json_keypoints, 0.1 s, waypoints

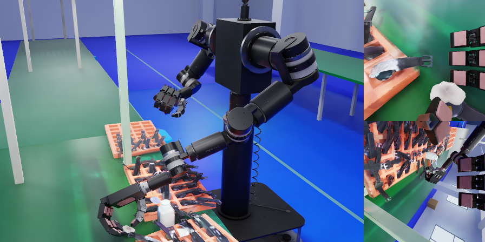R 356 -114 300, -29 94 -18, 84 34 42, 66, tips -28 91 161, -18 159 184, -22 182 160, -20 202 133. L 726 449 38, 9 -32 -94, -86 -50 10, 49, tips -22 -98 158, -26 -148 162, -33 -170 139, -33 -187 111. Camera 940 1680 945, -32 -88 -34, -94 34 0
{"right": {"points": [391.2, -226.7, 320.8, 319.9, -128.6, 281.3, 392.5, -99.2, 317.8], "thumb": [-27.5, 90.6, 161.3], "index": [-17.6, 158.5, 183.9], "middle": [-21.7, 182.1, 160.3], "ring": [-19.6, 201.8, 132.8]}, "left": {"points": [715.5, 487.9, 151.5, 696.1, 431.5, 41.7, 755.6, 466.5, 35.1], "thumb": [-21.8, -98.3, 157.9], "index": [-26.5, -147.6, 162.2], "middle": [-32.9, -169.7, 138.8], "ring": [-32.7, -187.0, 110.6]}}

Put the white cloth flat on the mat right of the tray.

{"right": {"points": [391.0, -226.8, 320.9, 320.2, -128.5, 281.6, 392.3, -99.5, 317.7], "thumb": [-26.9, 91.1, 160.8], "index": [-16.8, 159.3, 184.6], "middle": [-21.2, 182.7, 160.7], "ring": [-18.8, 202.7, 133.4]}, "left": {"points": [715.5, 489.2, 147.9, 701.1, 435.6, 37.7, 751.2, 464.2, 32.5], "thumb": [-21.5, -98.5, 157.7], "index": [-30.7, -136.6, 153.5], "middle": [-37.3, -158.3, 130.3], "ring": [-36.3, -175.6, 102.6]}}
